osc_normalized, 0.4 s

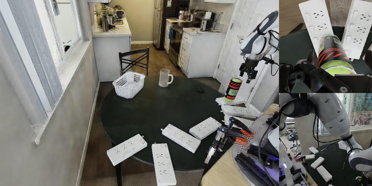R 362 -535 221, -1 0 -100, -78 62 1, 87. Camera 56 644 738, 66 -51 -55, -60 -80 1

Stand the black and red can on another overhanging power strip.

[-0.001, -0.002, 0.000, -0.004, -0.004, 0.000, -1.00]
